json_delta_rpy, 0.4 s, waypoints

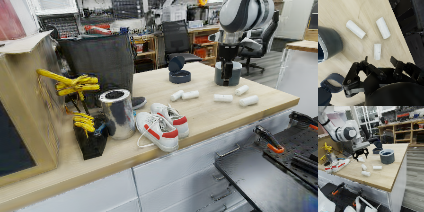R 455 26 92, 0 0 -100, -80 60 0, 84. Camera -93 570 383, 82 -33 -48, -41 -91 -7

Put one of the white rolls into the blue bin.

{"arm": {"position": {"x": -5.3, "y": 7.1, "z": -13.6}, "rotation": {"roll": 0.1, "pitch": 0.4, "yaw": 2.0}, "grip": 1.00}}
